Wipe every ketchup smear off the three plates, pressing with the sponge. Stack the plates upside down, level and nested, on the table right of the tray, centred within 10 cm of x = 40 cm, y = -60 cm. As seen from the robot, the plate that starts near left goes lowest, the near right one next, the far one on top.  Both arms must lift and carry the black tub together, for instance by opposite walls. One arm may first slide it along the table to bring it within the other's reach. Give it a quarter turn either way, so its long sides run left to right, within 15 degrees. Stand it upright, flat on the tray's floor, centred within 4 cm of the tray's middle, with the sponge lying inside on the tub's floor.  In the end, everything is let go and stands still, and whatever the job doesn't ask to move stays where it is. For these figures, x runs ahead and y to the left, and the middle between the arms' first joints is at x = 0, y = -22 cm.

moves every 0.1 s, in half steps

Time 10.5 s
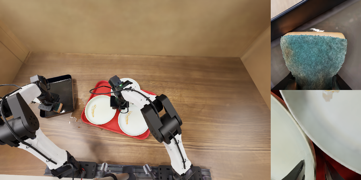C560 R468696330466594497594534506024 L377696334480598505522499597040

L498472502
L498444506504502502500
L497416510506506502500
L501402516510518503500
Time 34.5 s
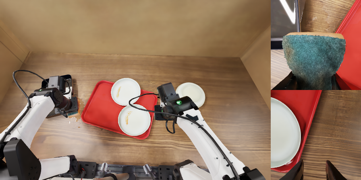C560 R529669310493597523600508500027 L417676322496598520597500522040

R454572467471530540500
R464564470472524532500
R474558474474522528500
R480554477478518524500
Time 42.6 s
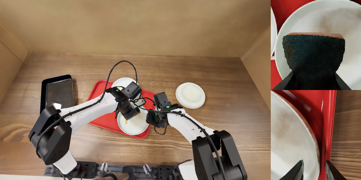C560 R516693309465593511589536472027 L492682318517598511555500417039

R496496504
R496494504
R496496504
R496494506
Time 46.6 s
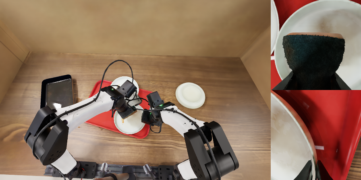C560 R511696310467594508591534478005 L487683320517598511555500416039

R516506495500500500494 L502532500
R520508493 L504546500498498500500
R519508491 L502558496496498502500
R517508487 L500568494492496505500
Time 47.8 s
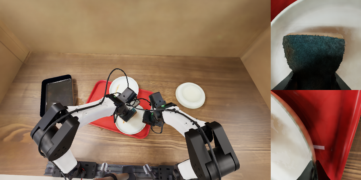C560 R512696310465594508591535478003 L488695320517597516574498433039

R506500496 L487520481496440506500
R504500496 L483520479496438506500
L482520477494438506500
L482522475494438506500
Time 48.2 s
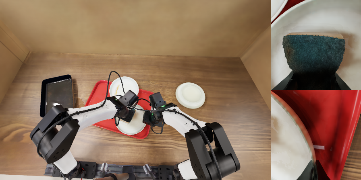C560 R512696310465594508591535478003 L487695319513597520590497456039

L482522475494438506500
L482524471494438506500
L484524471492440507500
L484524469492444507500
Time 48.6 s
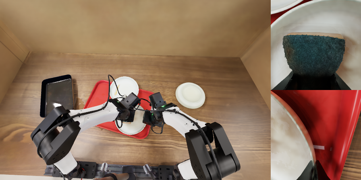C560 R512696310466594508591535478003 L487695318508597523598496482039

L484524471493456509500
L486524473493466509500
L486516475493478509500
L488506477493486509500
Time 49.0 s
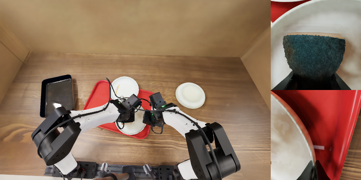C560 R513696310466594508591535478003 L486695316505597523600495498039

L491480479493492509500
L495454482495496508500
L495428492
L502408506506498498500
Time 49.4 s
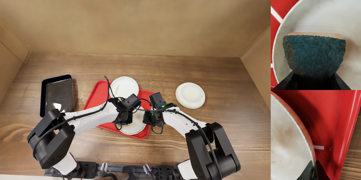C560 R513696310466594508591535478003 L482689312499599517600501500039

L505420510508498495500
L487434511508498495500
L460446503
L452452503
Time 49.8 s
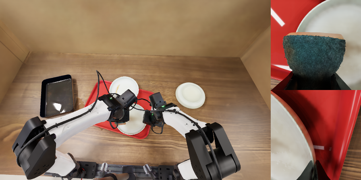C560 R513696310466594508591535478003 L478678312501598520600498501039

L446470498
L443492490
L445504488496504506500
L453502489496504506500
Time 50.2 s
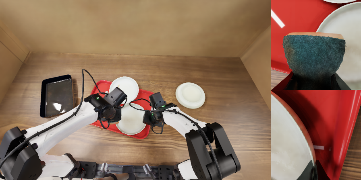C560 R513696310466594508591535478003 L470675312503598521600497502039

L463502490498504506500
L471504492498504506500
L475504492496502506500
L476504494496502506500
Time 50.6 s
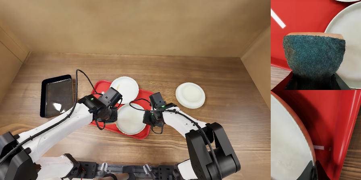C560 R513696310466594508591535478003 L466675311502598521600497501039

L476506494496502506500
L476506494
L475506492
L482504493
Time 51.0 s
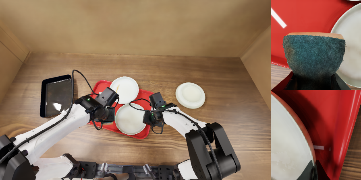C560 R513696310466594508591535478003 L463675311502598521600498500039

L488504495
L492506495
L492506495
L492506495
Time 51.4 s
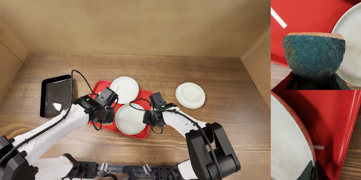C560 R513696310466594508591535478003 L463675310502598521600498500039

L494504496
L496504498
L496504500
L496504500
L496504500
L496504500
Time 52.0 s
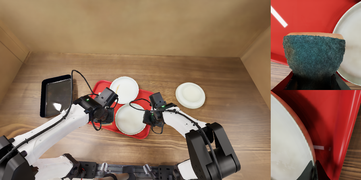C560 R513696309466594508591535478003 L462675310501598520600499500039

hold
hold
hold
hold
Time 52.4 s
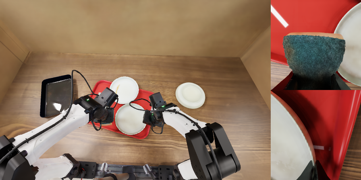C560 R513696309466594508591535478003 L462675310500598520600500500039

hold
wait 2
R498490502
R498478502
R496450504502500500498
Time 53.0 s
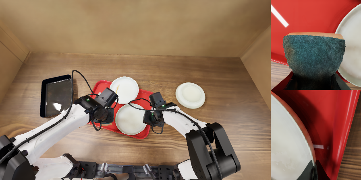C560 R514695309468595506592532477003 L462675310500598520600500500039

R495424508506498500498
R497406518514494493498
R500396528523488486498
R510398531528482476498
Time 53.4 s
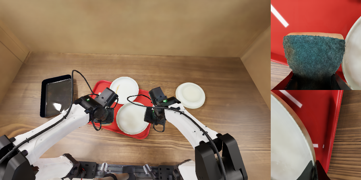C560 R516683308476597506594525478003 L462675310500598520600500500039

R522404533530476468498
R533410540532474462498
R539412543531474460498
R543414549533472458498
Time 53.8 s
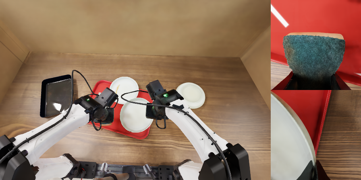C560 R522671312494599514599507491003 L462675310500598520600500500039

R548416551533472456498
R552418553531472456498
R556420554531472454498
R558424558531472454498
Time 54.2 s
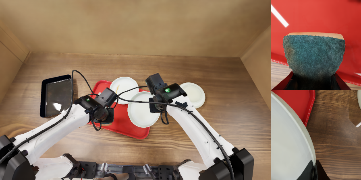C560 R530660319514595527599485503003 L462675310500598520600500500039

R564428558529472452498
R568430558527474452498
R570428561527474452498
R551440547522480466498
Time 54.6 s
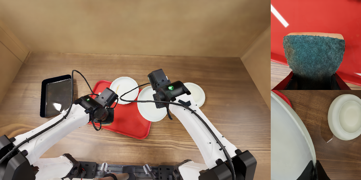C560 R539654326531587539591462513003 L462675310500598520600500500039

R551442545522480464498
R557440550526480462498
R547452539520484469498
R556462530514484463498
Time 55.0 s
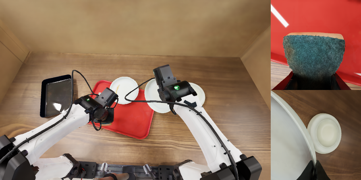C560 R546646335539576553583447515003 L462675310500598520600500500039

R562470534513482459498
R552478525508486465498
R555478520505484462498
R560474534511482459498
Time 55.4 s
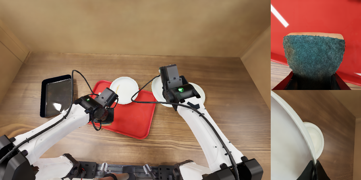C560 R554643342546564562573433515003 L462675310500598520600500500039

R552480523508486465498
R555486518503484460498
R558484528509480457498
R549488519504484466498
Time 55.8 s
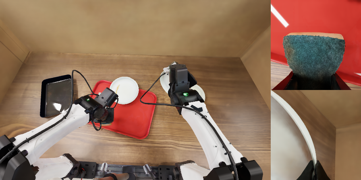C560 R563640349552549570559420512003 L462675310500598520600500500039

R551496517499484462498
R554492530507480459498
R567498538511476453498
R567516538505474450498
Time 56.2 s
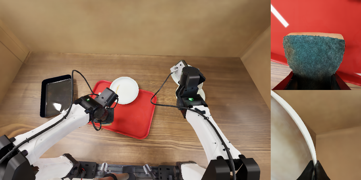C560 R575635354556527578541409502003 L462675310500598520600500500039

R559536538497472448498
R547552539491472453498
R530550530489474461498
R520542527492474468498
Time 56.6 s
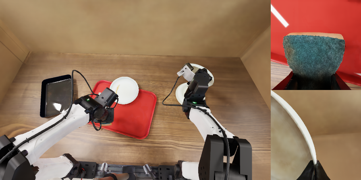C560 R586639359555512583520402501003 L462675310500598520600500500039

R514534523496478472498
R511532519499480478498
R507534516495482482498
R505530512495484484498
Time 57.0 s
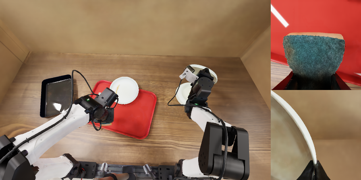C560 R590641362551505586509400501003 L462675310500598520600500500039

R501520510499486488498
R501520508499488490498
R503524508499488490498
R507524508499488490498
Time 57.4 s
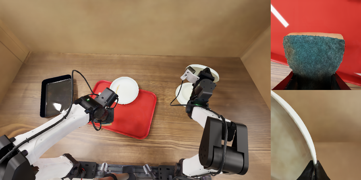C560 R592642363548501588504400499003 L462675310500598520600500500039

R504526506497490490498
R498522504498490494498
R492516503498492496498
R492512501498492498498
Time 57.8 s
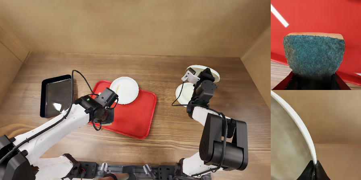C560 R593644364546500589501400499003 L462675310500598520600500500039

R494512500498494498498
R494512500498494498498
R496510500
R496508500
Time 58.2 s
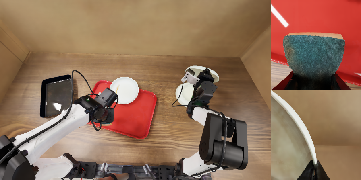C560 R592645364544501590501400500003 L462675310500598520600500500039

hold
hold
hold
hold
R500510500
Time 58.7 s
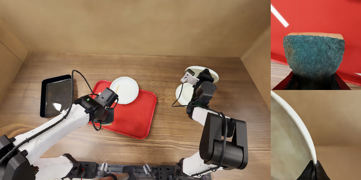C560 R592645364544500590500400500003 L462675310500598520600500500039

R500518500
R500540498
R500556498
R498560500
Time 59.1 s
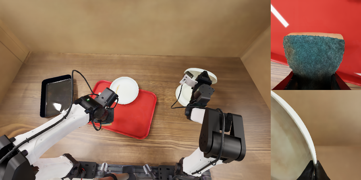C560 R592651364544499590500400499003 L462675310500598520600500500039

R498558500
R498536500498500500509
R498522500
R498508500500500500525
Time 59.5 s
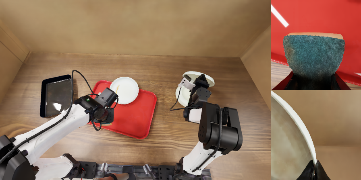C560 R592657364544500590500400500009 L462675310500598520600500500039

R498504500498500500525
R498500496498500500525
R496494494498500500513
R489494479498500502506
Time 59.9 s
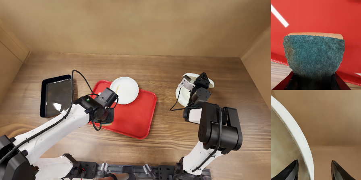C560 R592658363544501590500400501040 L462675310500598520600500500039

R481490463496500502500
R474496448494502504500
R470500442494502504500
R466520444491500509500
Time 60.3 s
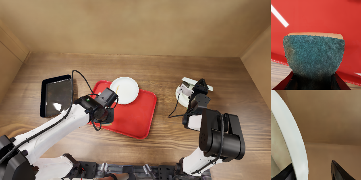C560 R588662354543508590502400507040 L462675310500598520600500500039

R466538448487502511500
R471546452485502513500
R473548456487502513500
R477550461487504513500
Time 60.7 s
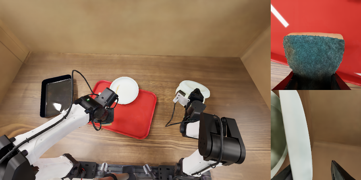C560 R584673345542521588507402520040 L462675310500598520600500500039

R478554465489504513500
R480558469489504513500
R482570469485504513500
R482562467487504511500
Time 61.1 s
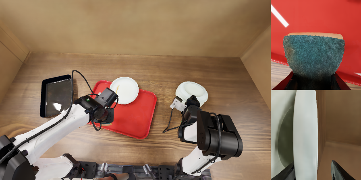C560 R581683340541530586512405528040 L462675310500598520600500500039

R480548467491504509500
R480534467493504509500
R480526465492504507500
R480508463493506509493
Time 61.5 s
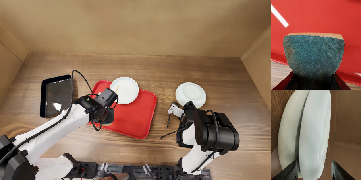C560 R578690333540538584515407535038 L462675310500598520600500500039

R477496461493506513493
R477460459493510520494
R477430461494514526500
R478400471500516532500
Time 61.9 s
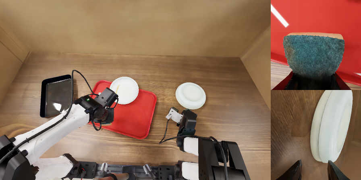C560 R573690322537557573525418551032 L462675310500598520600500500039

R483384487504520534500
R489390509512518529500
R489406517516514523500
R489440517511508517500
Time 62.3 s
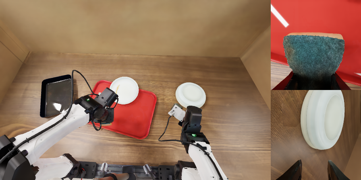C560 R572679319536564568540423551032 L462675310500598520600500500039

R491460515511504511500
R491466517511502507500
R493470515510502503500
R495468514510502503500
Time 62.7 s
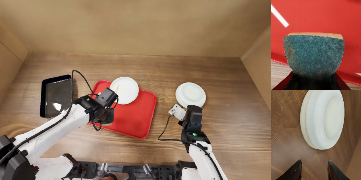C560 R572678319535564568542424549032 L462675310500598520600500500039

R495468514510500503500
R495474510508500501500
R496486506
R498496502
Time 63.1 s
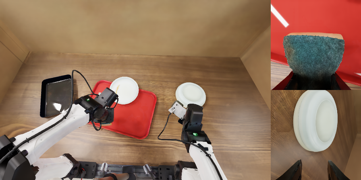C560 R571674321535562571543423546032 L462675310500598520600500500039

hold
hold
R492492503498502504500
R484486503495504508500
R465470512493512516500
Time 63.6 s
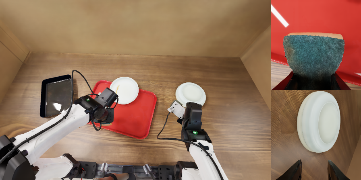C560 R568673321532566568545426550032 L462675310500598520600500500039

R453460519492520525500
R446458530490528531495
R446464534490534533495
R464478526496530524500
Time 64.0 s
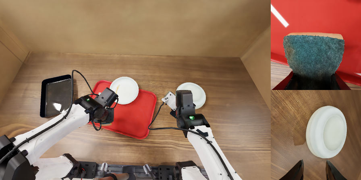C560 R557666325527576559559439552027 L462675310500598520600500500039

R462486529496532524500
R454492529488532527500
R462496529491526523500
R456496535492526525500
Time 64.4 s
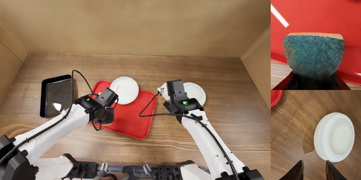C560 R550663329524583551572450547027 L462675310500598520600500500039

R446500534486526529500
R450504533490520525500
R446508534490522529500
R438510534486524531500
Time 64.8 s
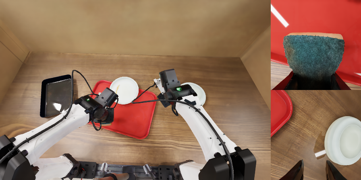C560 R541661334518588543583463542027 L462675310500598520600500500039

R448512532488520527500
R444518534486520529500
R438520534482522531500
R446520532488518525500
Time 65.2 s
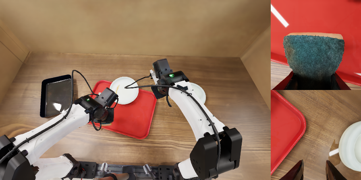C560 R532661341509593536591477535027 L462675310500598520600500500039

R442528530484520527500
R436528532480522531500
R446526532486518527500
R442536530484518529500
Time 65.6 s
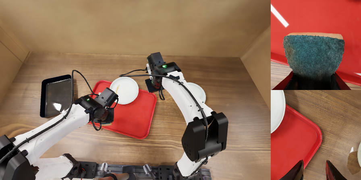C560 R524662346500595530596492526027 L462675310500598520600500500039

R438540532480520531500
R448538528482516525500
R449550521480516525500
R451550521480516527500
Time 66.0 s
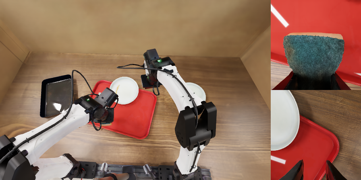C560 R515666352489597524598507517027 L462675310500598520600500500039

R453548521482516525500
R461552515482514523500
R469550510485512521500
R475546512487510517500
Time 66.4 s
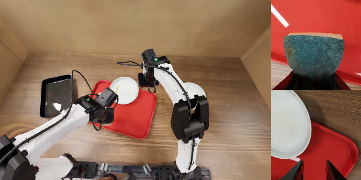C560 R510671354480596519598519509027 L462675310500598520600500500039

R481542509489510515500
R485542509489508513500
R491536509491506511500
R492538507493504509500
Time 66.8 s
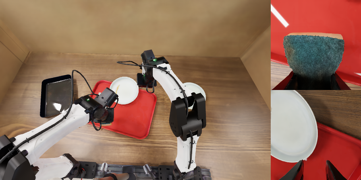C560 R507674355474595516597525505027 L462675310500598520600500500039

R495538510493504509500
R497540508492506507500
R500542504490506507500
R502536504492504505500
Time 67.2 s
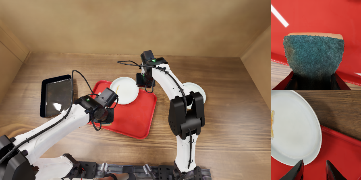C560 R505675356471594516596529503027 L462675310500598520600500500039

R506532500492502503500
R506532500494500500500
R506532502494500500500
R508532501494500500500
